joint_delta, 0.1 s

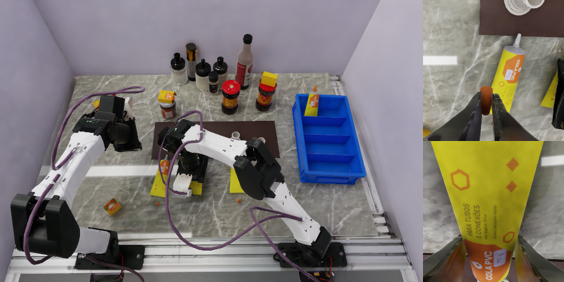R joints 54 139 120 -81 -1 -116, 282 45 22, -13 -11 -99, 16 98 -13, 41. L joints -9 78 64 -45 5 -18, 307 231 150, 49 -17 -85, 7 -97 23, 12. Camera -181 1 957, 53 -1 -85, -1 -100 0

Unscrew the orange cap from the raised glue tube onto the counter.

R500501506497499504528 L500500500500500500488
